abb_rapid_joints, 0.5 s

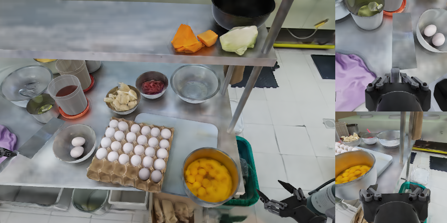R joints -152 48 114 121 66 -21 -46, 298 -444 146, 76 34 -56, 38 -92 -3, 89. L joints 70 36 3 -89 -90 22 47, 389 529 82, 25 -27 -93, -41 -90 15, 26. Camera 58 -122 882, 58 4 -81, 6 -100 0
T_ROB_R: MoveAbsJ [-152.0,47.8,113.7,121.1,66.0,-21.3,-46.4], vmax, fine, tool0;
T_ROB_R: g_MoveTo 88.6;
T_ROB_L: MoveAbsJ [69.6,36.4,2.9,-88.9,-89.8,21.7,46.9], vmax, fine, tool0;
T_ROB_L: g_MoveTo 26.4;

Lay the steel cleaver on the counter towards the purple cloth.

T_ROB_R: g_MoveTo 89.5;
T_ROB_L: MoveAbsJ [75.7,29.6,0.0,-87.4,-88.0,19.1,41.8], vmax, fine, tool0;
T_ROB_L: g_MoveTo 0.0;
